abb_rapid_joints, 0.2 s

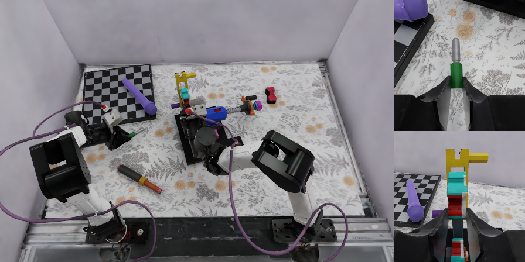R joints 57 115 59 69 43 -8, 380 67 203, 96 24 16, 24 -97 0, 24. L joints 23 97 49 -22 62 66, 337 301 71, 49 -75 -44, -83 -56 3, 16. Camera -181 24 963, 51 2 -86, 0 -100 -2
T_ROB_R: MoveAbsJ [57.2,115.4,59.0,68.8,42.9,-8.2], vmax, fine, tool0;
T_ROB_R: g_MoveTo 23.9;
T_ROB_L: MoveAbsJ [22.7,96.7,48.9,-22.1,61.8,65.6], vmax, fine, tool0;
T_ROB_L: g_MoveTo 16.5;

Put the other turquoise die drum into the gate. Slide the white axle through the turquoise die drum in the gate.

T_ROB_R: g_MoveTo 9.3;
T_ROB_L: MoveAbsJ [22.2,96.0,50.9,-23.8,61.0,65.4], vmax, fine, tool0;
T_ROB_L: g_MoveTo 3.9;
